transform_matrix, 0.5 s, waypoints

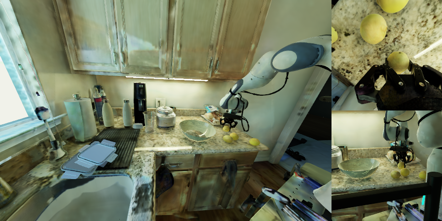R 562 -181 44, -1 0 -100, 83 56 -1, 53. Camera 93 692 473, 86 -40 -33, -41 -91 5
matrix: -0.563 0.826 -0.011 0.562 0.827 0.563 -0.003 -0.181 0.004 -0.011 -1.000 0.044; gripper: 0.053

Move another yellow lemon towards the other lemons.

matrix: -0.564 0.826 -0.008 0.563 0.826 0.564 -0.003 -0.182 0.002 -0.008 -1.000 0.030; gripper: 0.013
